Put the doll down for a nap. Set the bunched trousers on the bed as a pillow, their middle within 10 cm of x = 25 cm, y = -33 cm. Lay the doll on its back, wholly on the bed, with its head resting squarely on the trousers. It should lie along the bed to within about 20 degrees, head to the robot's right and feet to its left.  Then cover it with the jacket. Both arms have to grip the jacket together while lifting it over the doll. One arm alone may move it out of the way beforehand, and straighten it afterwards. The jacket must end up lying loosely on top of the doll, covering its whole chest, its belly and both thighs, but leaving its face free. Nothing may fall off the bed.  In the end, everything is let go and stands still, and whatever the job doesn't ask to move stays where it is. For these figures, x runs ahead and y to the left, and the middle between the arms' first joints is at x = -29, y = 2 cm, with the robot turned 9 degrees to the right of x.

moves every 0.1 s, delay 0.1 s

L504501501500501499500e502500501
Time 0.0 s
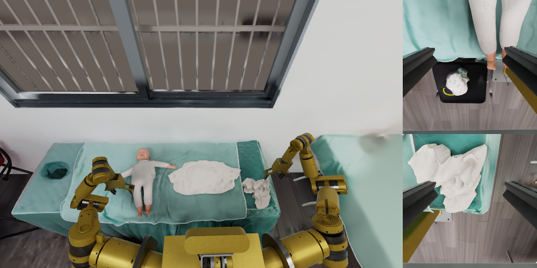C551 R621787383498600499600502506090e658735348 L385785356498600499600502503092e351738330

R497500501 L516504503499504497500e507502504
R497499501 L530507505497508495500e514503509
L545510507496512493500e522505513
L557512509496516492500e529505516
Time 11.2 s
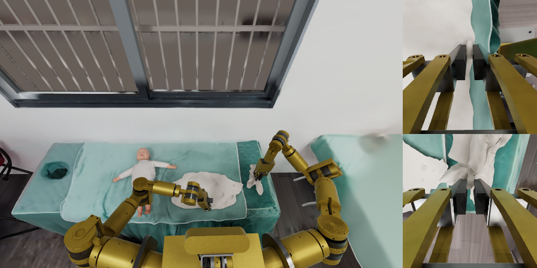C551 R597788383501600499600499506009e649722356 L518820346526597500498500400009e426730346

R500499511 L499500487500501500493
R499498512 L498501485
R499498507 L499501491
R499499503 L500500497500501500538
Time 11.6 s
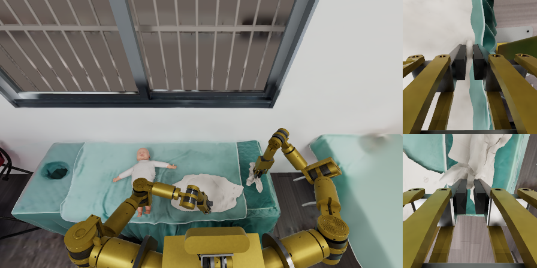C551 R597787387501600499600499506009e648721357 L518821341526597499497500400009e426730346

L500500499500501500538
L500500500500500500531
L500500500500500500512
hold
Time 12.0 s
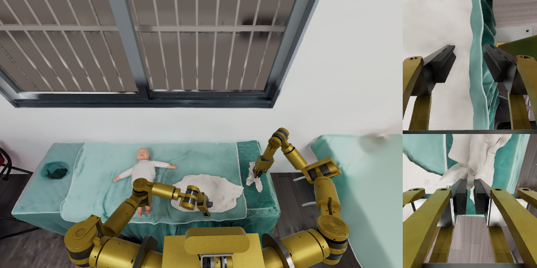C551 R597787388501600499600499506009e648721357 L518821341526597499496500400044e426730346

hold
hold
R500500505 L500494500500500500515
R500500510 L500488500500500500515
R500500511 L500487500500500499511
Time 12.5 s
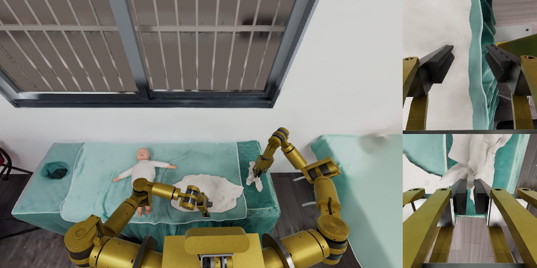C551 R597787390501600499600499506009e647720357 L517820341525597499496500400056e425730346

R500500507 L501491500
R500500507 L500493501500500500523e501491504
R500500508 L500491501500500500523e502489504
R499499508 L501489502501500500516
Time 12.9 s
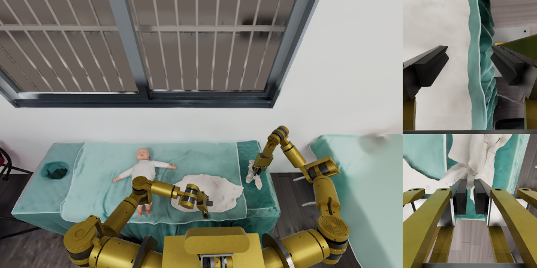C551 R597787393501600499600499506009e646720358 L517815341526596499496500400077e425727347

R499499507 L500492501
R500500506 L500493500
R500500506 L501493500
R500500505 L501493501
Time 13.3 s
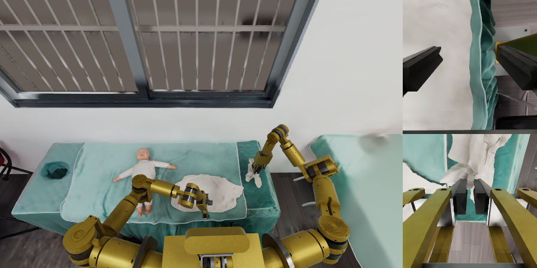C551 R597787396501600499600499506009e644719359 L517813341525597500496501400079e425725348

R499500505 L501494500
R500500504 L500495500
R500500504 L500495500
R500500503 L500497500
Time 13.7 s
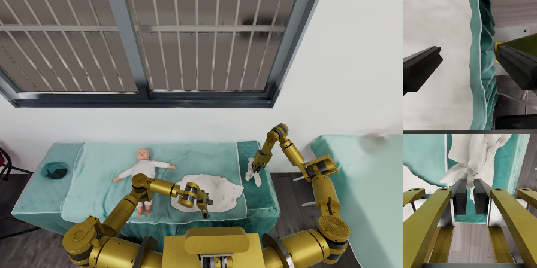C551 R597787398501600499600499506009e644718359 L517811341525597500496501400079e426724349

R500500502 L501497500500500500513
R500500502 L501497500500500500513
R500500503 L500497500500500500510
R500500503 L500497500
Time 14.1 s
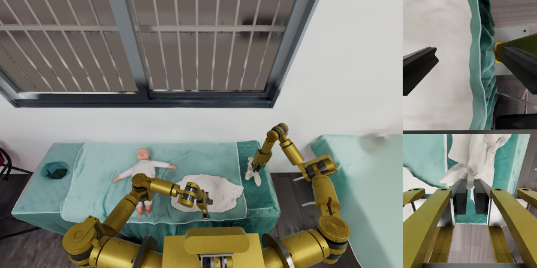C551 R597787399501600499600499506009e643718359 L517810341525597500496501400090e426723349

R500500502 L500497500
R500500502 L500497500
R500500502 L501497500
R499500502 L500497501
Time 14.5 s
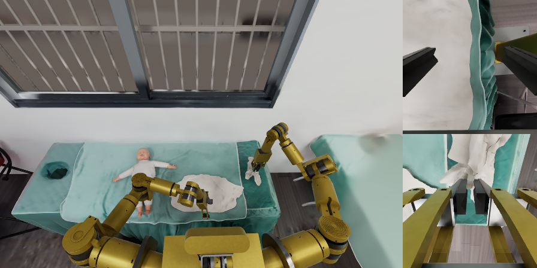C551 R597787400501600499600500506009e643718359 L517809341525597500496501400090e426722349

R500500502 L500497500e499493503
R500500502 L500497500e499493503
R500500502 L500497502
R500500502 L500498501
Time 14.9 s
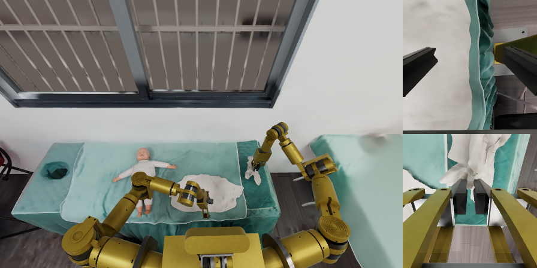C551 R596787401501600499600500506009e642717360 L517807341526597499496500400090e426720350

R500500502 L500498500
R500500502 L500498500
hold
hold
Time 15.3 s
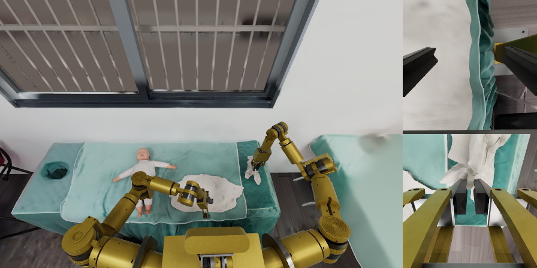C551 R596787401501600499600500506009e641717360 L517806341526597500496501400090e426720350

hold
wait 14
R489503501e491501502
R462510504e471504506
R433517504501500501493e449507507
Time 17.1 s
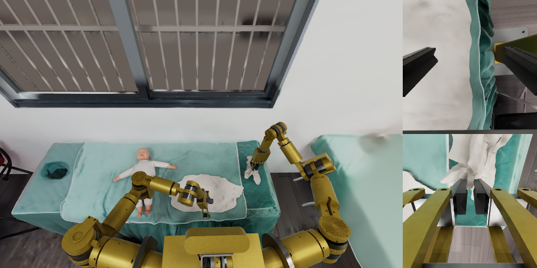C551 R591790402501600500600499505009e635718360 L517806341526597500496501400090e426720350

R416519499502499502493e438508504
R421517494e441506500
R445511492501498500493e458503498
R475504494e482501499
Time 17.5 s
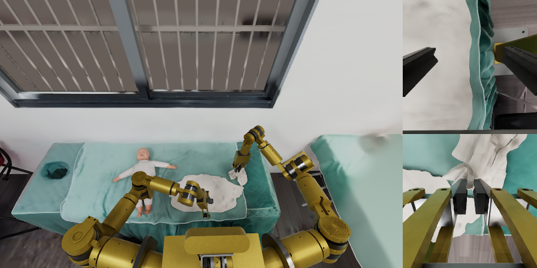C551 R561796401499600502600500506009e617720361 L517806341526597500496501400090e426720350

R493500498
hold
hold
hold
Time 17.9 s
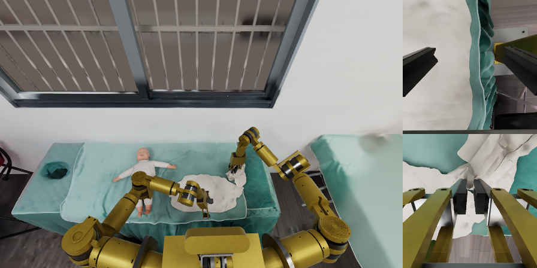C551 R560796400500600502600500506009e613720361 L517806341526597500496501400090e426720350

R500506502
R500511504
R500513504
R500514505
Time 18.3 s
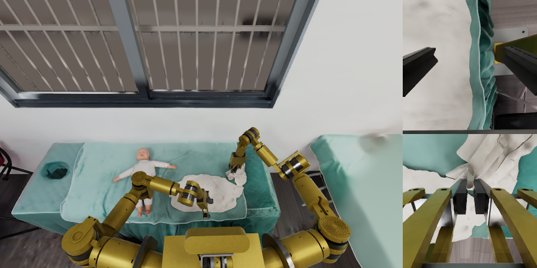C551 R560800403499600503600500506009e613721361 L517806341526597500496501400090e426720350

R499512504
R499512504500501500493
R499512505500503501493
R500513505499503500493
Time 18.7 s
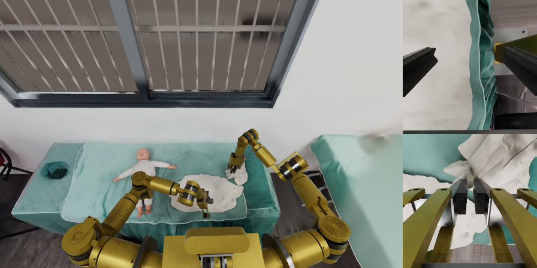C551 R559804405499600503600501504009e612722360 L517806341526597500496501400090e426720350

R500514506499503500493
R499510505
R500508503500509500493
R501506503500516500493
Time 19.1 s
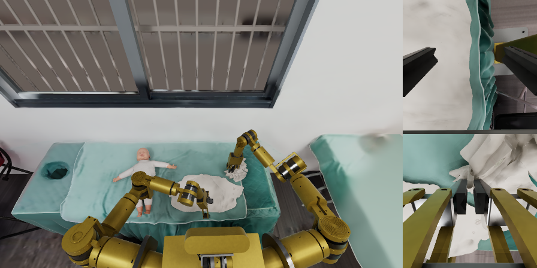C551 R558807408498600504600502497009e610722360 L517806341526597500496501400090e426720350

R501507504499517500493
R500500500500500500493
R500500500500500500493
R504501500500510500493
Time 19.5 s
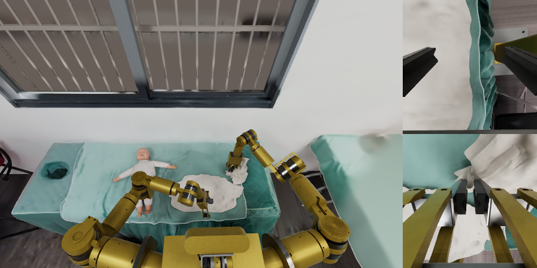C551 R558807408498600504599502488008e609722360 L517806341526597500496501400090e426720350

R502500497500503500493
R502501498
hold
hold
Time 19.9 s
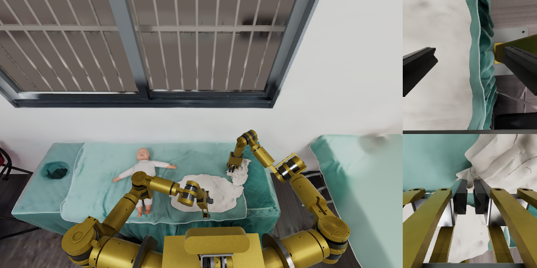C551 R558808408498600504599502485008e610723360 L517806341526597500496501400090e426720350

hold
hold
hold
hold
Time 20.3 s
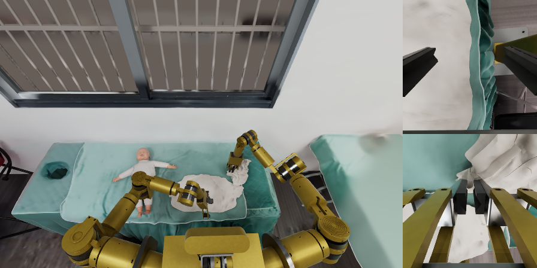C551 R559808408498600504599502485008e610722360 L517806341526597500496501400090e426720350

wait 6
R499494501
R499488501
R499485501
R499484502
R498485502
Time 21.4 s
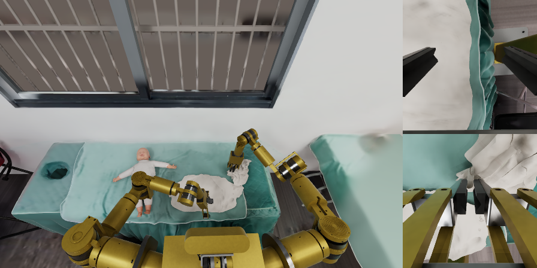C551 R559803408499600503599501485008e609721360 L517806341526597500496501400090e426720350

R498490502
R498490502
R497487502
R496485503
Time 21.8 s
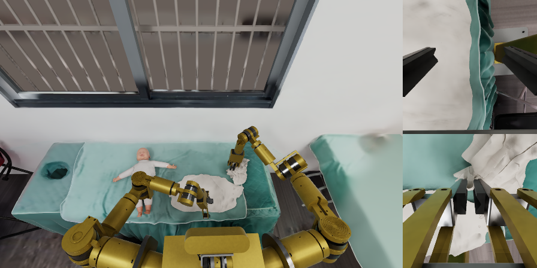C551 R559798408499600504599501484008e608717361 L517806341526597500496501400090e426720350

R496484503
R496485502
R495485502
R495485502500501500493
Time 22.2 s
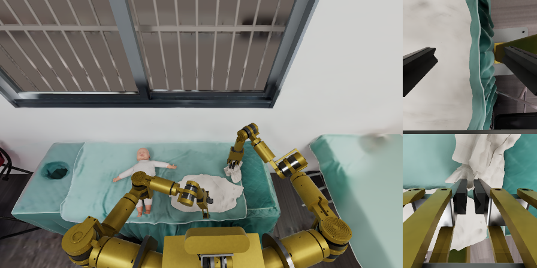C551 R557793409499600503599502484008e607714361 L517806341526597500496501400090e426720350

R496487502
R493489503501505501493
R490490505501509502493
R489491505501510502493
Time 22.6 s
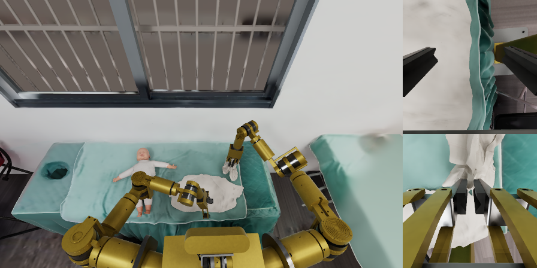C551 R555789410498600504597502477008e604711362 L517806341526597500496501400090e426720350

R492493503501507501493
R493495502501505501493
R493496502501505501493
R493497502501504501493
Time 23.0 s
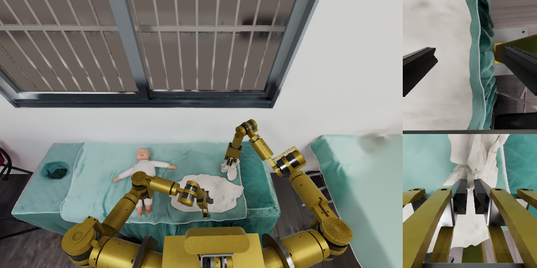C551 R552786411497600505594504467008e602709361 L517806341526597500496501400090e426720350

R493497502501504500493
R494497502500504500493
R494497502500503501493
R495497502501503501493
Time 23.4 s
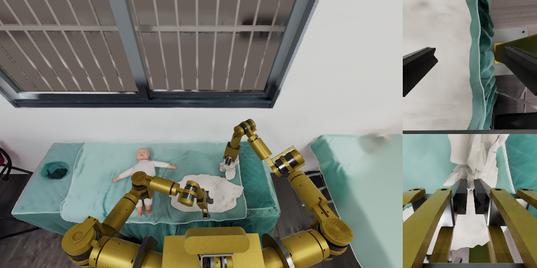C551 R550786411497600506592505462008e600708361 L517806341526597500496501400090e426720350

R496498501501503501493
R496498501
R497498501500502500493
R497498501
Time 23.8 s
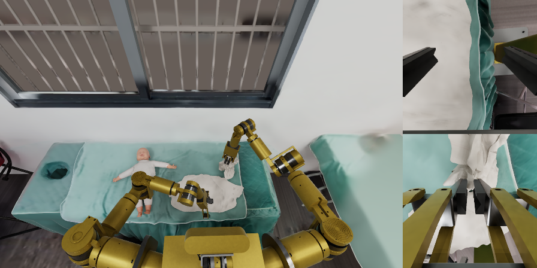C551 R548785412497600507591506458008e599707361 L517806341526597500496501400090e426720350

R496498501500502500493
R497499501
R497499501501501501493
R497498501501502501493
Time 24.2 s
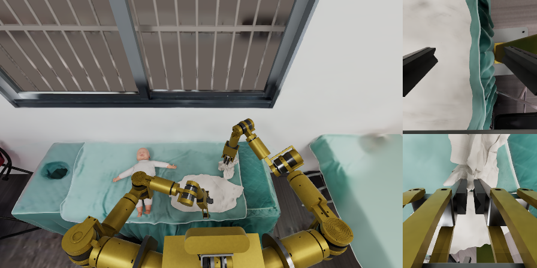C551 R547784412496600508590507456008e598706361 L517806341526597500496501400090e426720350

R498499501
R498499501500501500493
R498499501500502500493
R497498501
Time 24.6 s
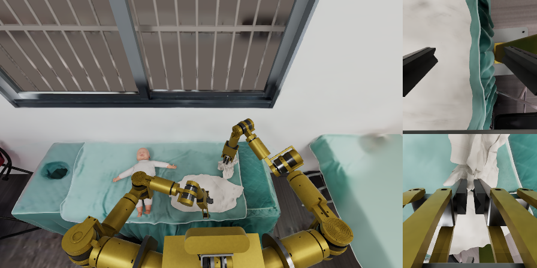C551 R546784413496600508588507454008e597706360 L517806341526597500496501400090e426720350

R497498501500501500493
R497498501500502500493
R497498501
R498499501
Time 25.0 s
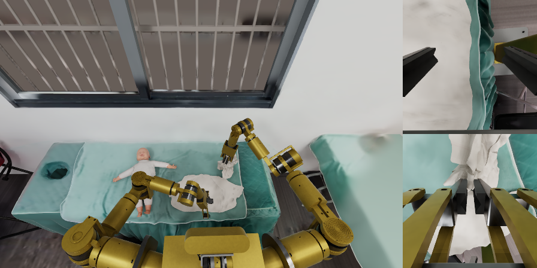C551 R545784413497600508587507452008e596705360 L517806341526597500496501400090e426720350

hold
hold
hold
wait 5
R500506499501500501493
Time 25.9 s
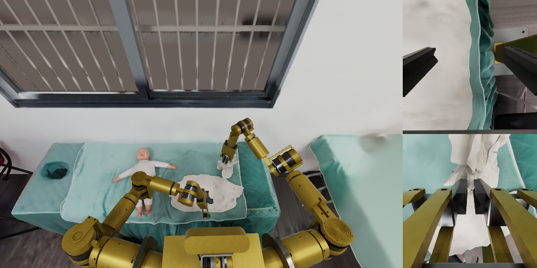C551 R545784413496600508587507452008e596706360 L517806341526597500496501400090e426720350

R499512499501500502493
R501517499500500502493
R500516499500501502493
R500514499501500502493
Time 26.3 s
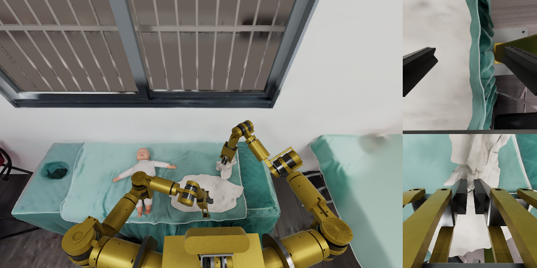C551 R544788413493599509587511452008e599711360 L517806341526597500496501400090e426720350

R502514499
R505515500500501501493
R505515500
R506515500500500501493
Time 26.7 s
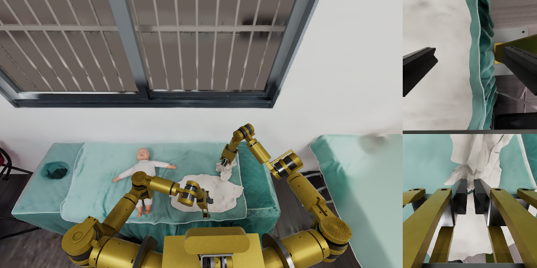C551 R545794413491599510586513451008e602716360 L517806341526597500496501400090e426720350

R504512499
R507511500500501500493
R509510501
R511511502499501500493
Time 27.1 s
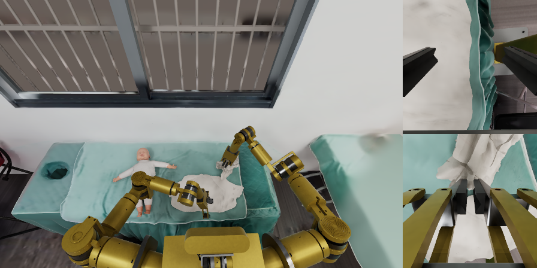C551 R547798413490599511586514451008e605719360 L517806341526597500496501400090e426720350

R510510502
R510510502499502500493
R511511501
R511511501
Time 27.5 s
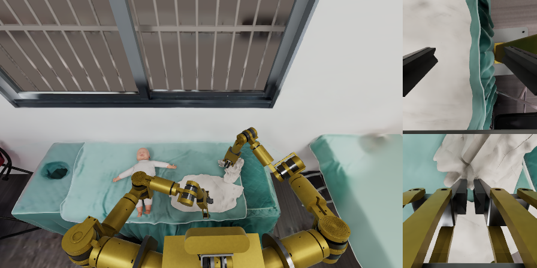C551 R551802414491599510585513449008e608721360 L517806341526597500496501400090e426720350

R510510502
R506506501500501500493
R505505501
R506507501
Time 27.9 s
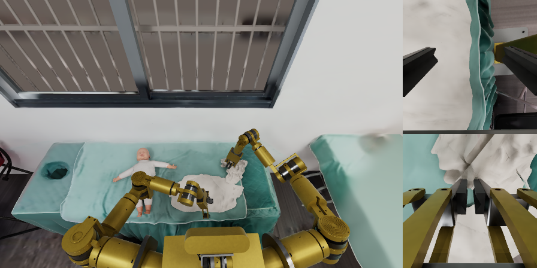C551 R554805415491599510585513449008e610723359 L517806341526597500496501400090e426720350

R508507501499501499493
R507507501
R505506501
R504504500
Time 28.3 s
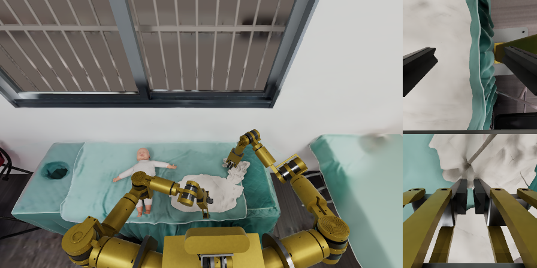C551 R556808416491599509585512448008e611724359 L517806341526597500496501400090e426720350

R504504500
R504504501
R504504501
R504504500
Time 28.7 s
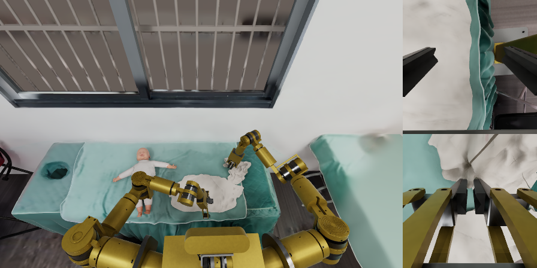C551 R558809416492599509585512448008e612725359 L517806341526597500496501400090e426720350

R503504500
R503504500
R503503500
R503503501
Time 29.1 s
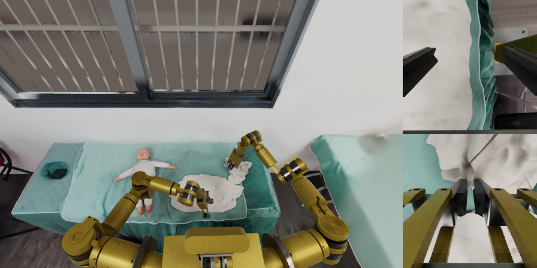C551 R559811416492599509585512448008e613726359 L517806341526597500496501400090e426720350

R502502501
R502502500
R501502500
R501502500
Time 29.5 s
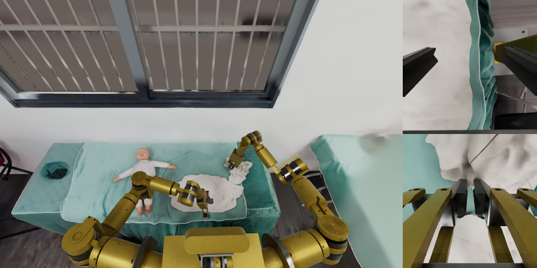C551 R560811417492599509585512448008e613726359 L517806341526597500496501400090e426720350

R502502500
R502502500
R502502500
R502502500
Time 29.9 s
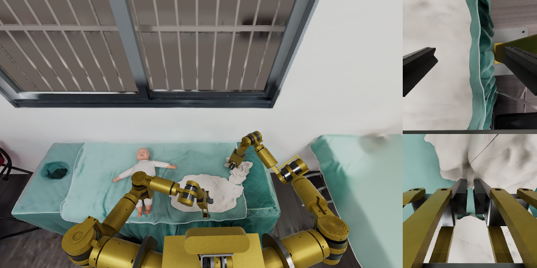C551 R560812417492599509585512448008e614726359 L517806341526597500496501400090e426720350

R502502500
R502502500
R502502501
R501502500
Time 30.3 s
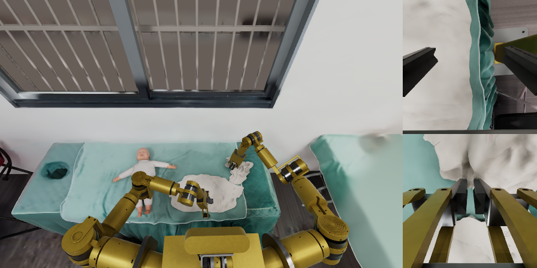C551 R561813417492599509585512448008e614727359 L517806341526597500496501400090e426720350

hold
hold
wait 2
R500500500500501500529
R500500500500501500529
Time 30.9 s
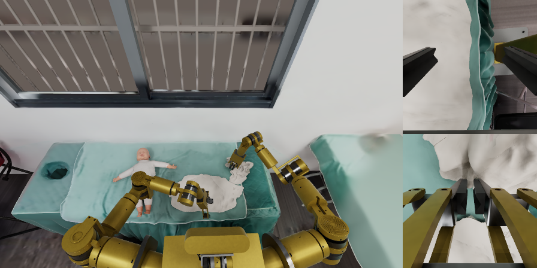C551 R561813417492599509584512448021e614727359 L517806341526597500496501400090e426720350

R500500500500500500524
R500500500500500500506
hold
hold
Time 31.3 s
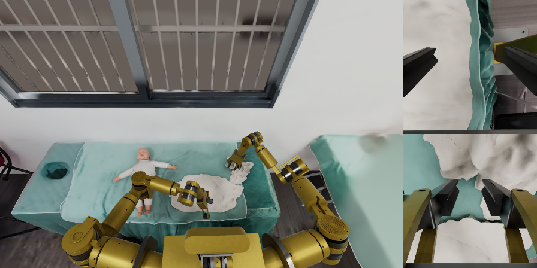C551 R561813417492599509584512448035e614727359 L517806341526597500496501400090e426720350

hold
R500494500500500500506
R500488500500500500507
R500486501500500500505
R500485501
